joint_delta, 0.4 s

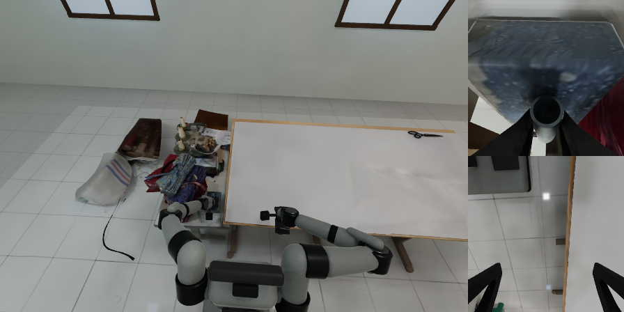R joints -54 73 -74 -141 -7 59 -58, 299 -207 246, -1 -2 -100, 100 -8 0, 89. L joints -52 31 -87 -63 -80 -7 -22, 518 179 62, 52 -2 -85, 4 100 0, 23. Camera -91 33 1250, 65 1 -76, 2 -100 1

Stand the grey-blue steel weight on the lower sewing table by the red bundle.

L511489505520494494505477
